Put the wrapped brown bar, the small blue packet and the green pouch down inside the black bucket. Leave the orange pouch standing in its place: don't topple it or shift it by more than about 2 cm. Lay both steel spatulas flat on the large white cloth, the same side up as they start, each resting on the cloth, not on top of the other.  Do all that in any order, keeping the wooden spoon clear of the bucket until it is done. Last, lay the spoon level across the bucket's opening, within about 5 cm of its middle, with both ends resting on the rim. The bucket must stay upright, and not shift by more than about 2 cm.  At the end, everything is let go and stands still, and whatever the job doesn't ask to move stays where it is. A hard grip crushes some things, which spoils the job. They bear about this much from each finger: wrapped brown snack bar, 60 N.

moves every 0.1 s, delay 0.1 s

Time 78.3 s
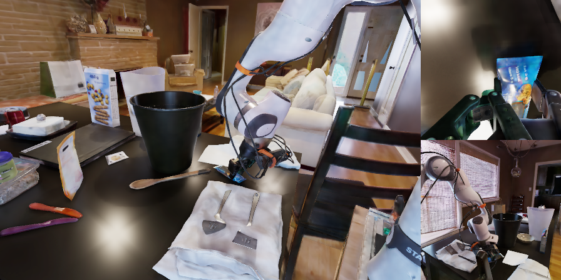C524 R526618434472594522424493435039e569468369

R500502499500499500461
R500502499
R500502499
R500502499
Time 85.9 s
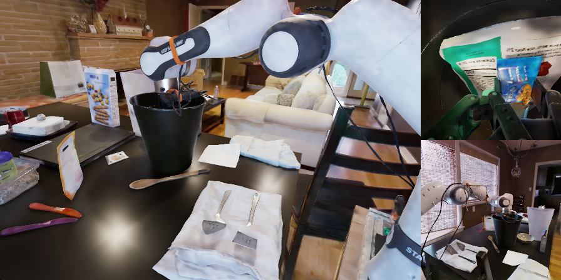C524 R466589454512599493423505436039e545501378

R502497501
R502498500
R502499500
hold
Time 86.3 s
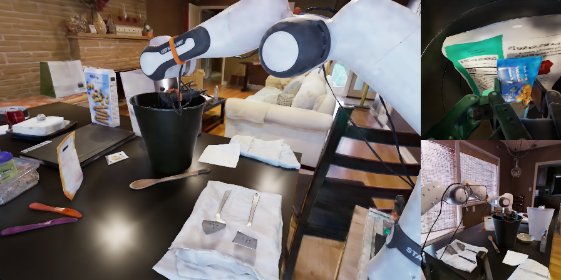C524 R466589454513599494423506436039e545501378

hold
hold
R501499499
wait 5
R501500498500500500520
R501500499500500500520
R501500499500500500520
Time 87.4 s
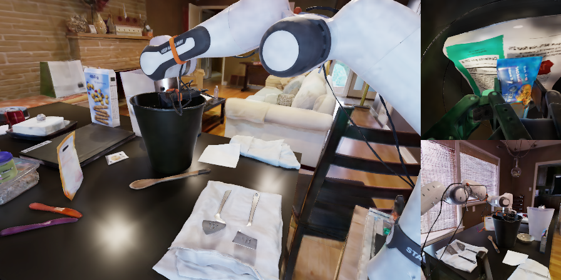C524 R466589454513599494423506436046e545500378

R500500499500500500513
hold
hold
hold
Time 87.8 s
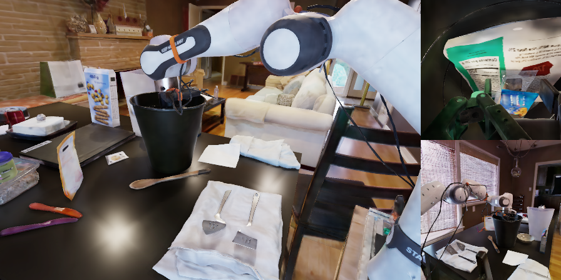C524 R467589454513599494423506436059e545499378

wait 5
R502477499
R504455497501500501500
R507434495
R511422491501500501500
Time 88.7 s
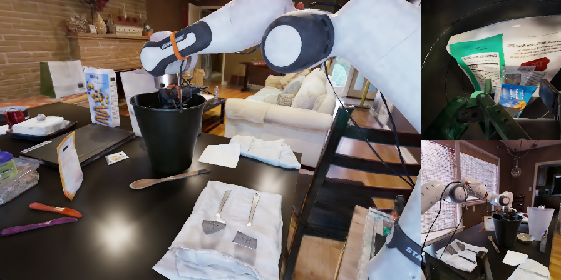C524 R466581455510599496423506436059e547496377

R517420488499499500500
R521425486499498500500
R529435485497494502515
R535443486496491503515
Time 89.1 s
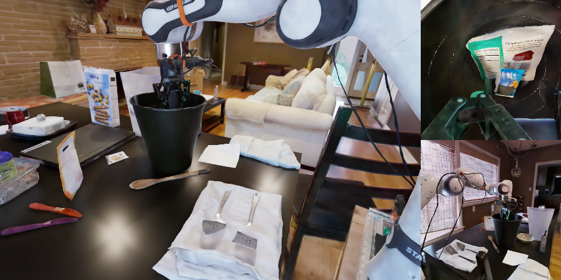C524 R468557453507600498423504436061e553484373

R545452486494486506513
R553457485492483508500
R558461483491480511500
R558463481490478514500
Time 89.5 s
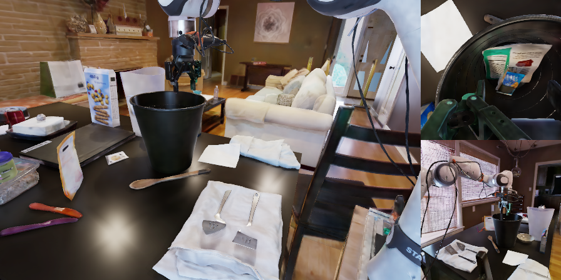C524 R481542452503600496433499426074e563471368

R557465480491477517500
R555467480492477518500
R549476481493477519500
R542484482494477520500
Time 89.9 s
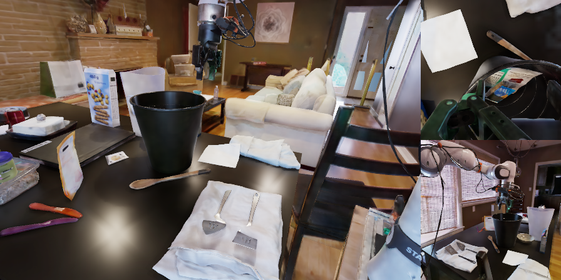C524 R499532449492599487452485414074e577460362

R530502485496478520500
R521516488498478521500
R509531492500480520500
R501540495500482519500
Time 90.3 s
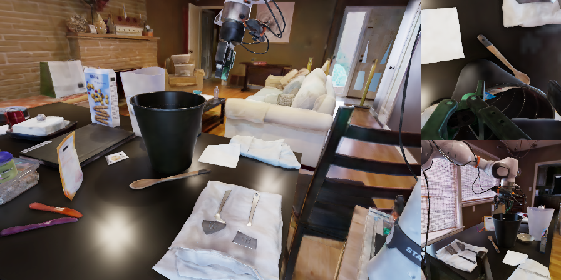C524 R509534445479596481475476406074e586455358

R496539497501485517500
R493539499502486516500
R491539502502487516500
R490539504503487516500
